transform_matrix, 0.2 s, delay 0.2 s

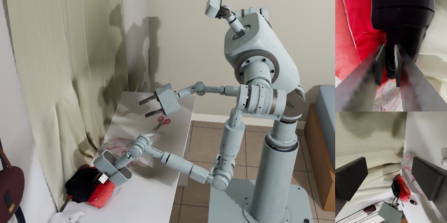R 650 -121 160, 89 29 -35, -37 4 -93, 72. L 779 328 67, 64 -15 -76, 74 -17 65, 14. Base. Head 0 66. Camera 291 1530 1298, 12 -82 -56, -99 -14 0
right matrix: 0.256 -0.372 0.892 0.650 -0.957 0.035 0.289 -0.121 -0.139 -0.928 -0.347 0.160; gripper: 0.072
left matrix: 0.229 0.736 0.637 0.779 0.973 -0.171 -0.153 0.328 -0.004 0.655 -0.756 0.067; gripper: 0.014
base: 0.000 0.000 0.000
head: 0.000 1.152

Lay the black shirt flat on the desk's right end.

right matrix: 0.249 -0.378 0.892 0.650 -0.956 0.051 0.289 -0.120 -0.155 -0.925 -0.348 0.160; gripper: 0.070
left matrix: 0.232 0.640 0.733 0.778 0.973 -0.149 -0.178 0.328 -0.005 0.754 -0.657 0.067; gripper: 0.000
